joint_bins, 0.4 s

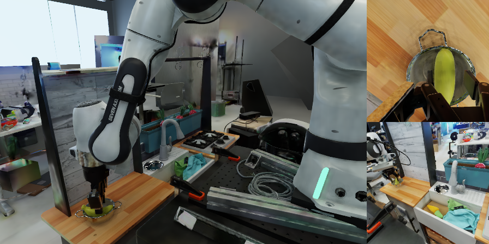R joints 23 57 0 -102 -11 162 -12, 573 244 47, 7 -3 -100, -71 70 -7, 42. Camera 4 569 509, 57 -77 -29, -81 -59 0

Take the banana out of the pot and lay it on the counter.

128 134 128 132 128 129 128 128
